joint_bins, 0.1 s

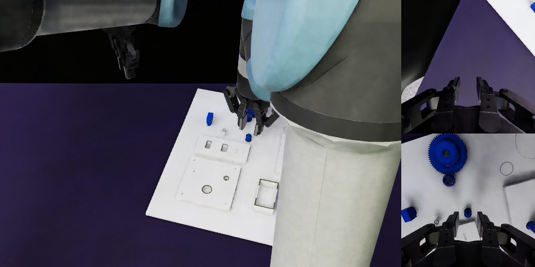R joints -180 -73 117 -134 -90 32, 506 -116 57, 0 0 -100, -52 -85 0, 28. L joints -201 -67 95 -118 -90 40, 620 158 128, 0 0 -100, -87 -49 0, 26. Camera -115 -3 713, 67 0 -74, -1 -100 0

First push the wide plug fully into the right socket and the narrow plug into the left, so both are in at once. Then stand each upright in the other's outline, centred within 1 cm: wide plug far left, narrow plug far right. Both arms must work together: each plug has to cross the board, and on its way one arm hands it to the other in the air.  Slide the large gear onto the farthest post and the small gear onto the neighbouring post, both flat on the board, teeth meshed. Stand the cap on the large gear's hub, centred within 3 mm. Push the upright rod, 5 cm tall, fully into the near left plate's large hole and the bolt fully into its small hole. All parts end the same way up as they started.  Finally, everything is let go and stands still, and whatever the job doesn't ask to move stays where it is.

128 129 129 126 128 128 87 128 128 128 128 128 128 79
